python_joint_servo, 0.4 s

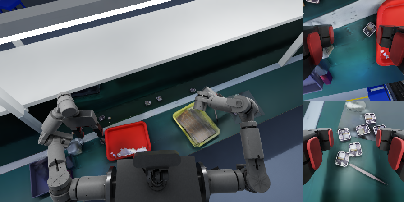R joints 14 88 -44 -66 -94 -80 -54, 607 -559 75, 29 -59 -75, -90 -44 0, 106. L joints -149 -63 127 -111 -73 133 -66, 377 426 122, -3 0 -100, -2 -100 0, 106. Camera -115 13 1293, 53 -1 -85, -5 -100 -2
right.servo_j([0.243, 1.528, -0.770, -1.159, -1.637, -1.392, -0.946])
right.gripper.move(0.106)
left.servo_j([-2.599, -1.091, 2.211, -1.935, -1.278, 2.323, -1.144])
left.gripper.move(0.106)

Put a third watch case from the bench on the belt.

right.servo_j([0.243, 1.523, -0.773, -1.167, -1.639, -1.395, -0.930])
left.servo_j([-2.605, -1.096, 2.214, -1.926, -1.274, 2.322, -1.141])
